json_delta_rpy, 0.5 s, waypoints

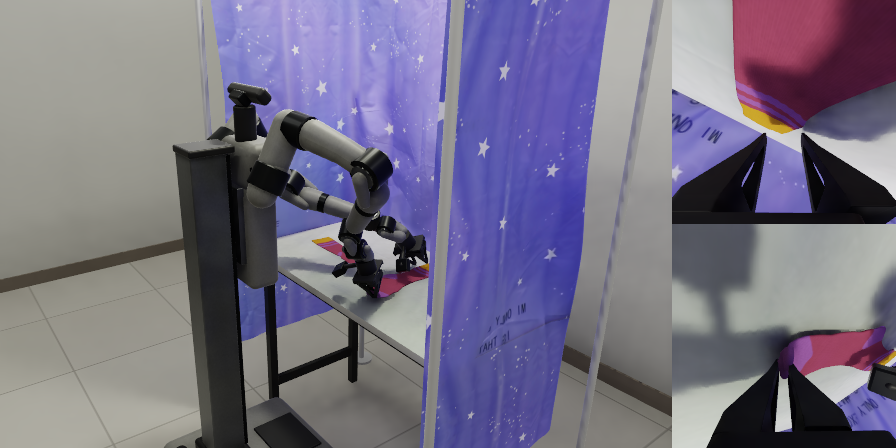R 284 -200 20, 32 1 -95, 81 52 28, 10. L 551 -114 28, 60 -6 -80, -39 85 -35, 41. Camera -733 -1428 823, 55 76 -34, 81 -58 0

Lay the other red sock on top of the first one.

{"right": {"position": {"x": 2.1, "y": 0.0, "z": 0.0}, "rotation": {"roll": -0.2, "pitch": -0.3, "yaw": -0.1}, "grip": 0.00}, "left": {"position": {"x": 17.3, "y": -3.9, "z": 5.3}, "rotation": {"roll": -0.8, "pitch": -0.7, "yaw": -3.0}, "grip": 0.46}}
